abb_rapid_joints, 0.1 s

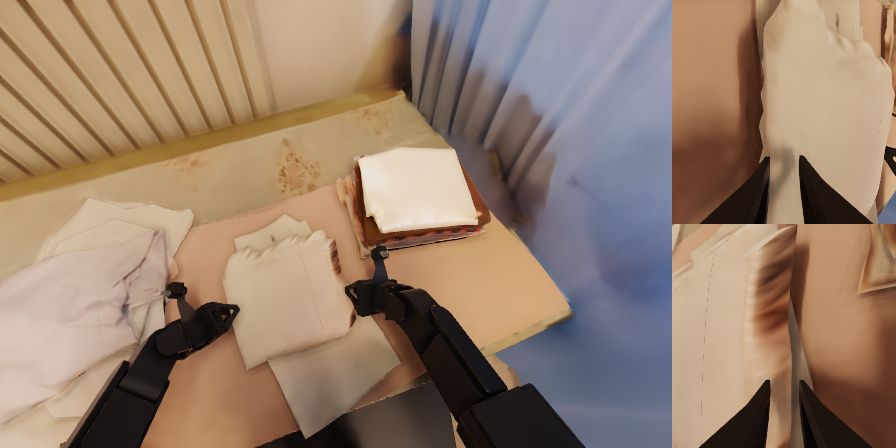R joints 3 2 19 -70 -29 12 35, 437 -8 39, 41 59 -70, 28 -81 -51, 22. L joints -17 -21 -3 79 65 -5 -34, 389 263 45, 57 -42 -71, 26 -73 64, 21. Torso joints 60. Base. Camera 218 26 710, 51 0 -86, -1 -100 -1
T_ROB_R: MoveAbsJ [3.1,1.7,18.7,-70.5,-29.4,12.0,34.8], vmax, fine, tool0;
T_ROB_R: g_MoveTo 21.5;
T_ROB_L: MoveAbsJ [-17.1,-21.1,-3.0,78.8,64.6,-5.1,-33.7], vmax, fine, tool0;
T_ROB_L: g_MoveTo 21.1;
Set_torso [60.0];
Set_base [0.0,0.0,0.0];

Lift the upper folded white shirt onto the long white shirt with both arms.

T_ROB_R: MoveAbsJ [3.4,2.1,18.6,-71.7,-29.9,11.2,36.2], vmax, fine, tool0;
T_ROB_R: g_MoveTo 21.9;
T_ROB_L: MoveAbsJ [-17.4,-21.1,-2.7,80.5,64.9,-3.7,-34.5], vmax, fine, tool0;
T_ROB_L: g_MoveTo 22.2;
